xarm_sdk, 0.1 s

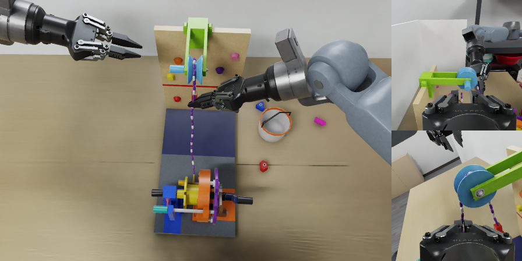R 516 10 308, 4 87 -48, 89 -25 -39, 4. L 578 120 408, -3 -94 -34, -100 4 0, 21. Camera 152 1 913, 45 0 -90, 0 -100 0
right.set_servo_cartesian([516.4, 9.9, 307.6, -141.4, -51.8, 42.1])
right.set_gripper_position(36)
left.set_servo_cartesian([578.0, 119.5, 408.5, -179.8, -70.4, -92.3])
left.set_gripper_position(175)

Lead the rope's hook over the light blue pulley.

right.set_servo_cartesian([515.4, 8.1, 317.3, -140.0, -49.8, 40.0])
right.set_gripper_position(0)
left.set_servo_cartesian([578.1, 119.8, 408.4, -179.8, -70.4, -92.3])
left.set_gripper_position(163)
